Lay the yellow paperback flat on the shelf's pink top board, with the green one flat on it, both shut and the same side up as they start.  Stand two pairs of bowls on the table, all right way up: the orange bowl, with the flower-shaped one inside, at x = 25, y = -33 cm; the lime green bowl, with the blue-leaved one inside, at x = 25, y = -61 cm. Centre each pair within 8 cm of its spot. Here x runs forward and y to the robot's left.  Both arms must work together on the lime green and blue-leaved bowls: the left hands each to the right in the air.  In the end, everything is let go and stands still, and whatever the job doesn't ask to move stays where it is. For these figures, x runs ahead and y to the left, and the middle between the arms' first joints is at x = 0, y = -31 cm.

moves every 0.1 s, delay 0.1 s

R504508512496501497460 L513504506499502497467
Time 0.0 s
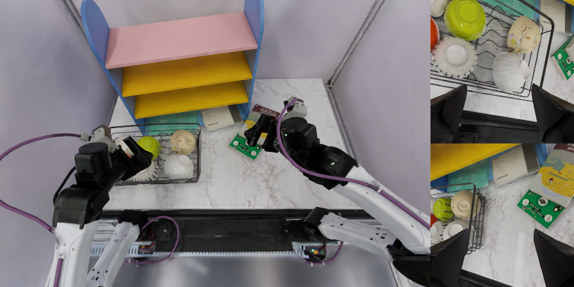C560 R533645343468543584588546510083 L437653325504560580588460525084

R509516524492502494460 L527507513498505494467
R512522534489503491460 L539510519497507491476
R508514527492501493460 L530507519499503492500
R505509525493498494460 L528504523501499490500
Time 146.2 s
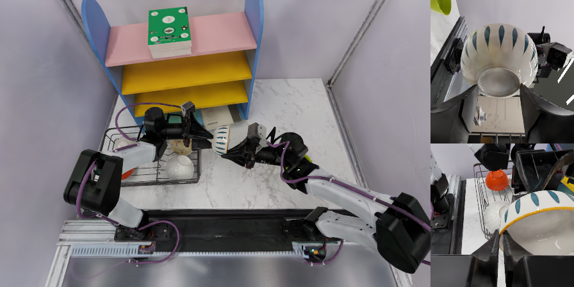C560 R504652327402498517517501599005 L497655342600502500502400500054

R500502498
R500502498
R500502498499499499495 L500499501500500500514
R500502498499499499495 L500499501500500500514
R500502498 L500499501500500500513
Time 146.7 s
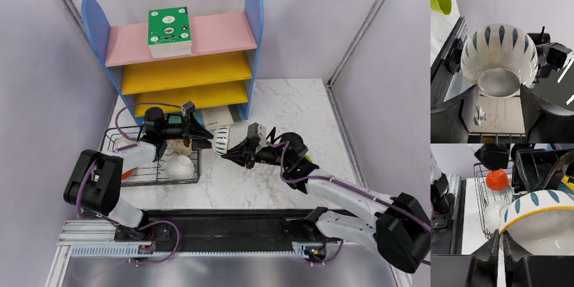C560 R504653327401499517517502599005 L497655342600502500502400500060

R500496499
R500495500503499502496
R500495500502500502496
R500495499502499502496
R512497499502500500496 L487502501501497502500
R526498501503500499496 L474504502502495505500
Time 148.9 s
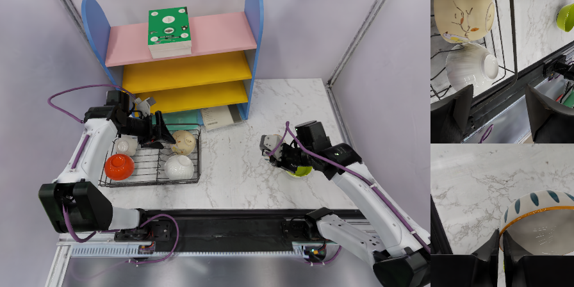C560 R551674327446579530525481595004 L453666346558577526581443490067

R552514500498498467496 L454515482492508529500
R552515500497498467496 L453514483492509529500
R552517500495497468496 L452514484491509528500
R552519500493497468496 L452513484490509528500
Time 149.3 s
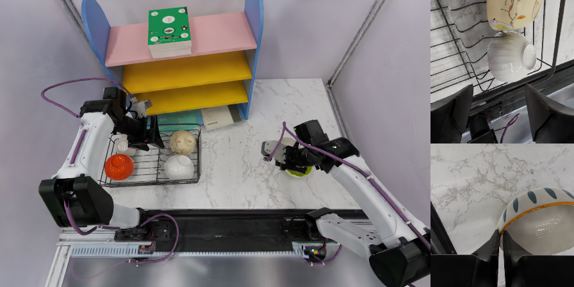C560 R564680327470592526518479596004 L441670345536591521593467487067

R551523500492497469496 L452512484489509528500
R550527498490496469496 L452511485489509528500
R539521496492497476496 L464507486491507521500
R527513495494497482496 L463506487490507520500
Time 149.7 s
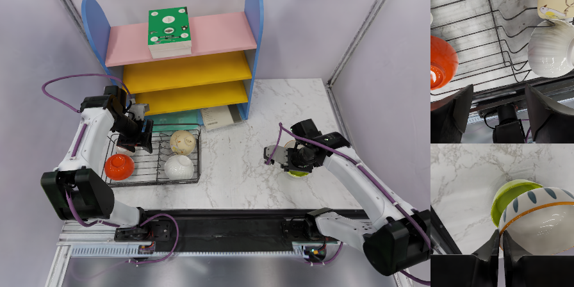C560 R575687327492598517511484598004 L428673344512598514598490482067

R517502497498498489496 L460506488490508521500
R512499498499498492496 L457506489489508523500
R511500497498499494496 L459506489488508522500
R510500497498499494496 L465504489489507520500
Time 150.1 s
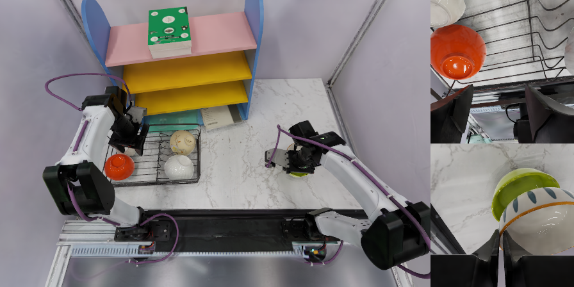C560 R577688328497599516510484598004 L420675343497600509597505478067

R508500496498499495496 L474502490491505514500
R506500496498500496496 L478501491492504512500
R504500496498500498496 L480501492493504510500
R502501496 L482501492493504509500
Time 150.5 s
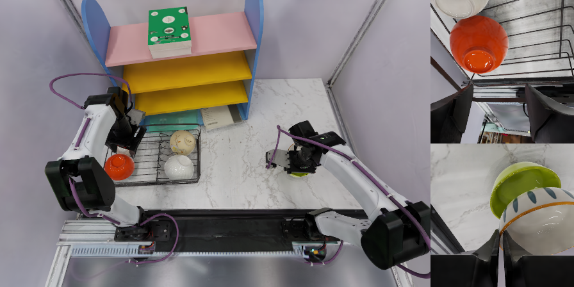C560 R579688327501599516508484598004 L413676343483598505595518473067

R501500498 L483502493493503508500
L484502493493503508500
L485502493493503507500
L485502493494503507500
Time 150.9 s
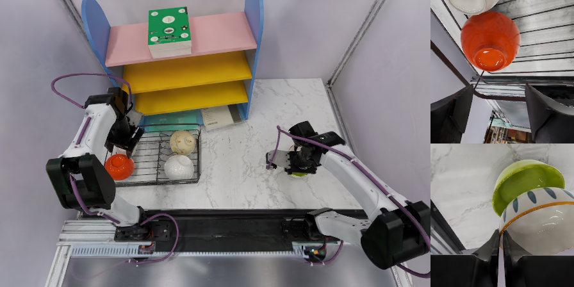C560 R579688327502599515508485599004 L408676343475597502592524471067

L487502493494502506500
L490502493495502505500
L494503492494502503500
L495503491495502502500
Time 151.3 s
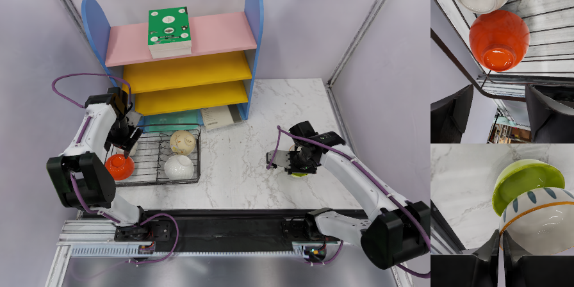C560 R579688327502599515508485599004 L406676344471596502591528470067

L496503490494501502500
L497503490494501501500
L498503491495501501500
L499503491495501500500
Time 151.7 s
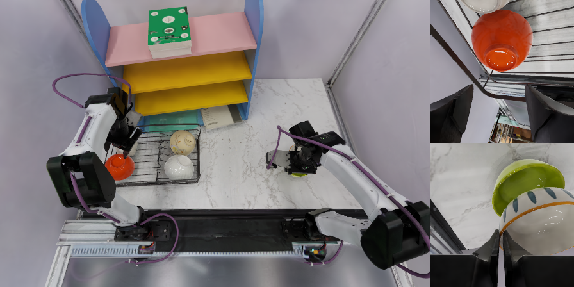C560 R579688327502599515508485599004 L405676344470595502590529469067

L500502492496500500500
L500500494
L500499496
L500499498
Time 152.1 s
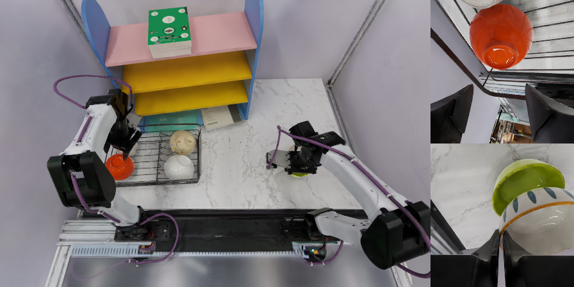C560 R579688327502599515508485599004 L405677342470595499590528467067

hold
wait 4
R499511500499500501496 L497509501502500499500
R499521500498500503496 L493519500504501499500
R499521499498500503496 L493519499503501499500
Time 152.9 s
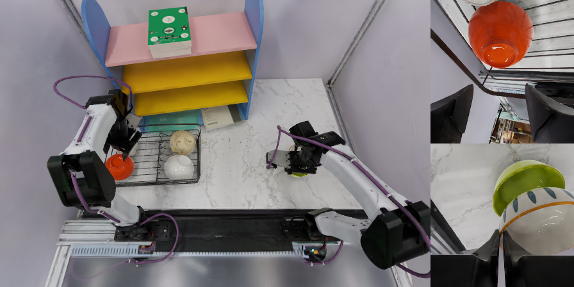C560 R579689327501599514508486599004 L405678341470595497591527467067

R498523500498500503496 L493519502506502498500
R497519503500499503496 L495513509509503498500
R496519504501499504496 L495514509510503498500
R498516503501499503496 L497509509509503498500
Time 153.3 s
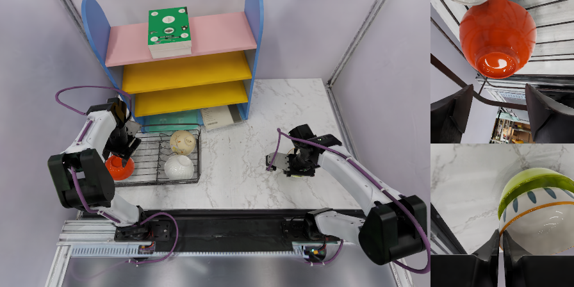C560 R579694326499599511509489599004 L402685338471596495591526467067

R498514503 L498506511510503498500
R498512504 L498504511510502499500
R498514502 L499505510509502499500
R499513501 L499504509508502499500
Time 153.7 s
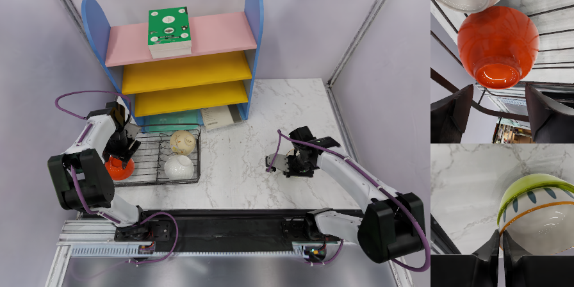C560 R579698326497599512509489599004 L400689338472596497591526467067

R499510500 L499503509507502499500
R499507500 L499504509507501499500
R499507499 L500504508507501499500
R499507499 L501502508506501499500
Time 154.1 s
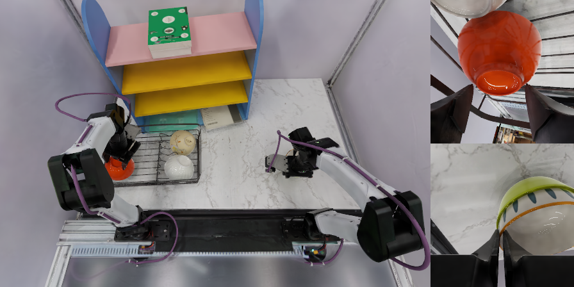C560 R579698327497599512509489599004 L400691339472596499591526467067

R499507499 L502500508506502499500
R499507499 L502498508506501499500
R499506498 L502498508506501498500
R499506497 L502498508506501498500
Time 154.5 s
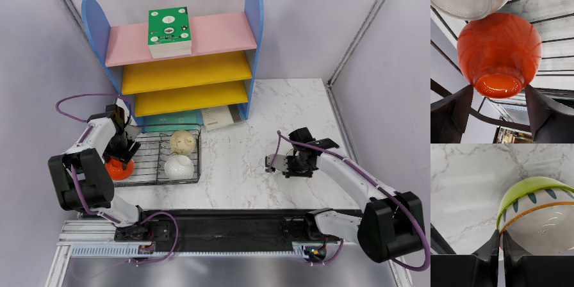C560 R579699327497599514509487599004 L399692339472596499591526467067

R499506496 L502498507505501499500
R500505496 L501498506505501500500
R500505495 L500498505503501500500
R500505495497500500496 L500499503
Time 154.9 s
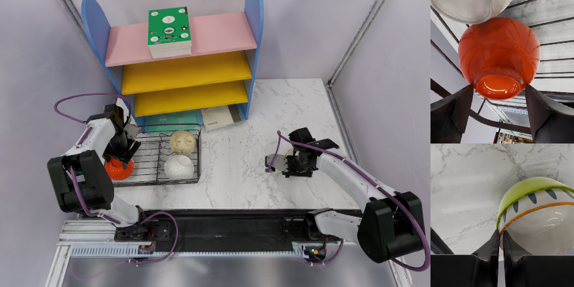C560 R579699328497599514509486599004 L400692340473596503591526467067

R499505495497500500496 L500499503
R499505495497500500496 L500500502
R499505495497500500496
R500505495497500500496
R500505495497500500496
R500505495497501500496
R500505495497500500496
R500505495497500500496
R500505495497500500496
R500505495497500500496
R500504495497500500516 L499500501500500500474
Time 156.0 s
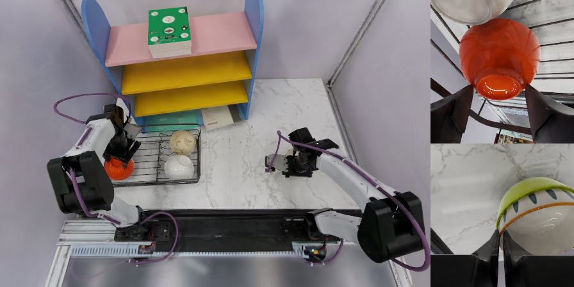C560 R579699328497599515509486599004 L400692340473596504591526467067

R500505495497500500516 L499500501500500500474
R500504495497500500515 L498500501500499501479
R499499498 L499501500500499501486
R499496500 L499501500500499501486
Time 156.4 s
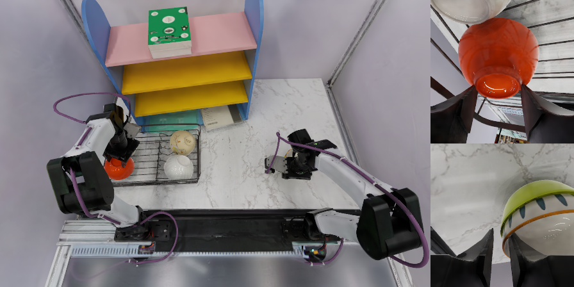C560 R579701327497599512509488599019 L400691340474596504591526467056

R499496500 L499501500500500501486
R500496501
R500481499 L503500499
R501466498 L507498499
R500467498 L507498498
R495463496501501504500 L510496497
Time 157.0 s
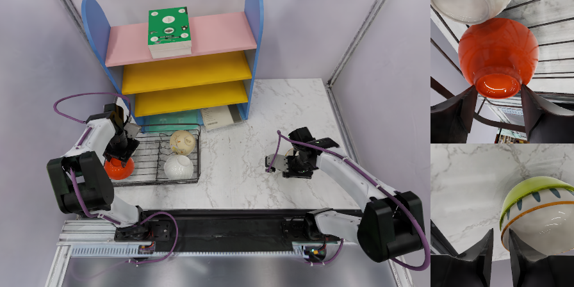C560 R578694328496599515509486599019 L401691341473596504590527467056

R490465492500501506500 L512495496
R490467492499502507500 L512494495
R479472494502503513500 L514489494
R469481492503504519500 L514483493
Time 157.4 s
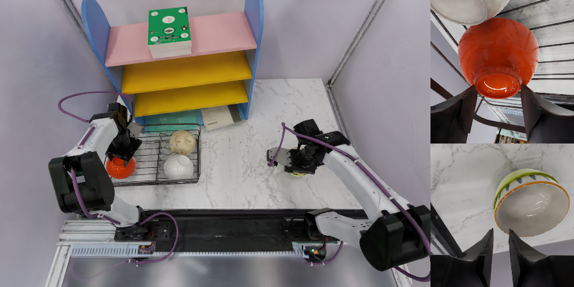C560 R576686328491598517510484598019 L402691341472596505590528466056

R460486492504505524500 L515475492
R454484495505505527500 L514466493
R452485496505505529520 L512454495
R451486499505505530520 L511446494
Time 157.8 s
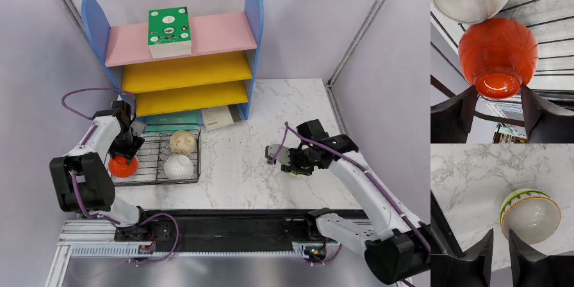C560 R565680325470593523517482597024 L406686342472596505590528466056

R451486500505504531515 L517445493503497495490
R450484501505504532500 L523449488504496490490
R449481503506503532500 L532461482505495484490
R449479504506502533500 L539467480507495479490
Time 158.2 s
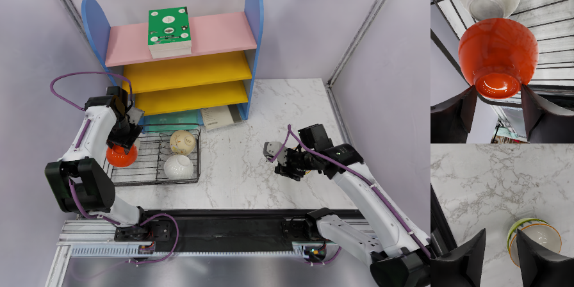C560 R555677324450582528525482595038 L409674347475596512591528470056

R450476505505502533500 L545471482509495476490
R451474505505501533500 L548472485509495473490
R452471505505500534500 L551471488509495471490
R453468505505499534500 L552471489508494470490
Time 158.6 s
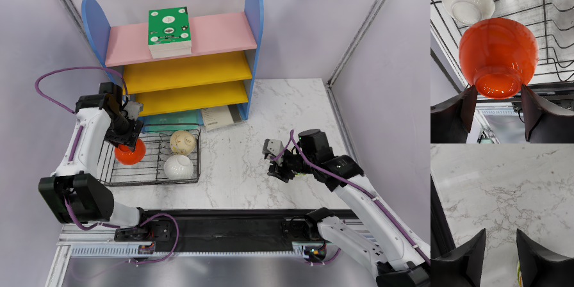C560 R541673324428561532531487594038 L419667346495597523597511477056

R454465505505499534500 L554472489507495469490
R455461505506498534500 L555472489506495468490
R456459504506498535500 L556472489505496467490
R459456503506497535500 L557472490504496466490
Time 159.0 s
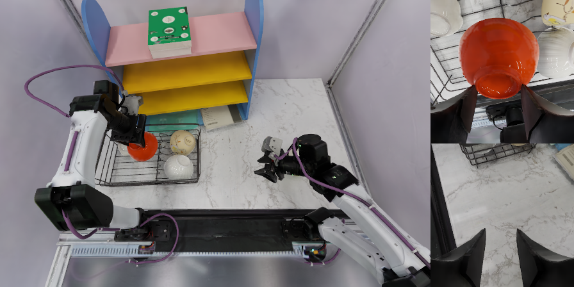C560 R531668323415541533533493594038 L429664346514595530598491482056

R461453503506497535500 L558472491503497465490
R462449502507497536500 L559473492502497464490
R473456502507498528500 L560476493501499463490
R483465503506499520500 L560479492500500463490
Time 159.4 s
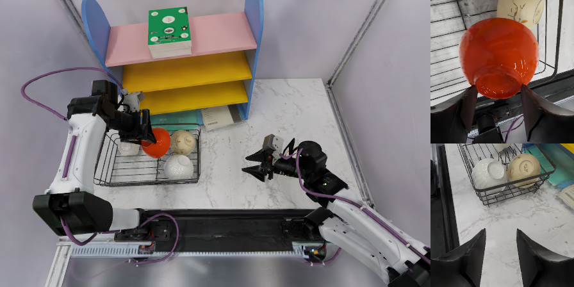C560 R521661323406515531531500595038 L441659346536587534593467487056

R493473505505501512500 L560481492499501462490
R496481503504501508500 L560480493499501462490
R498487502503501506500 L560478493499503462490
R498490502503501504500 L559477494499504462490
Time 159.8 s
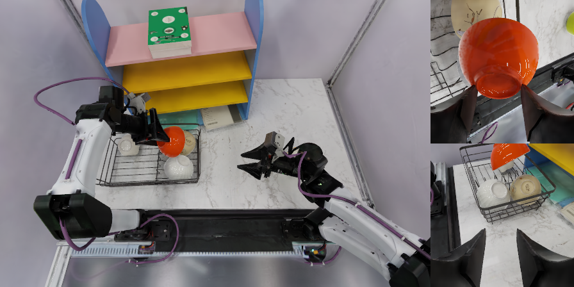C560 R518656324405505531531502595038 L454660346557576533582443490056

R498493501503501503500 L558476494498505461490
R499496501 L557476493497506461490
L555476493497508461490
R501500502 L554474492497510461490
